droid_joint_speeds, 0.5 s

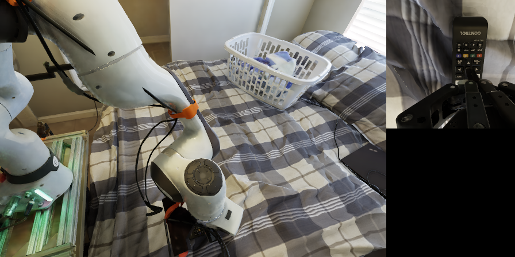R joints -19 28 -12 -128 34 158 -59, 465 -301 132, 13 4 -99, 1 100 4, 0. Camera 333 -471 779, 25 65 -72, 95 -32 4

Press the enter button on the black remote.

[-0.01, 0.01, 0.01, 0.00, 0.00, 0.01, 0.00, 1.00]
